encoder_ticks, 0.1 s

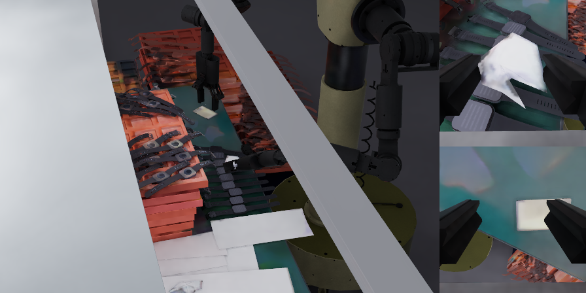R joints -36 85 42 -66 41 103 10, 507 -175 73, 0 0 -100, 53 -85 0, 62. L joints -94 -67 118 -103 -63 57 54, 491 185 62, 24 -77 -59, -96 -29 0, 59. Torso joints 155. Base. Camera 927 1879 1364, -18 -80 -58, -98 22 0
1634,3016,2525,1292,2509,3215,2156,62,983,1291,3385,871,1330,2699,2657,59,155,0,0,2048

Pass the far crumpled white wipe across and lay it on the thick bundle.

1613,2996,2554,1270,2492,3225,2286,64,1024,1348,3312,863,1261,2693,2700,56,155,0,0,2048
